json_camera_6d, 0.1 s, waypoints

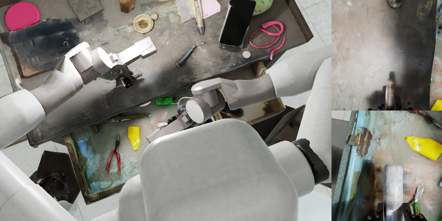R 25 82 1044, -29 39 88, -54 -82 18, 28. L -111 -110 1039, 30 3 95, 47 87 -17, 14. Camera 1050, 0 -21 -98
{"right": {"position": [0.025, 0.082, 1.044], "rotation": [-0.786, 0.424, -0.449, -0.545, -0.819, 0.180], "gripper": 0.028}, "left": {"position": [-0.111, -0.110, 1.039], "rotation": [0.834, -0.496, -0.241, 0.466, 0.868, -0.174], "gripper": 0.014}}

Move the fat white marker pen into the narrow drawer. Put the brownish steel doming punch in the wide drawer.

{"right": {"position": [0.083, 0.038, 1.046], "rotation": [-0.835, 0.343, -0.429, -0.453, -0.872, 0.184], "gripper": 0.011}, "left": {"position": [-0.132, -0.058, 1.035], "rotation": [0.790, -0.568, -0.232, 0.541, 0.823, -0.174], "gripper": 0.000}}
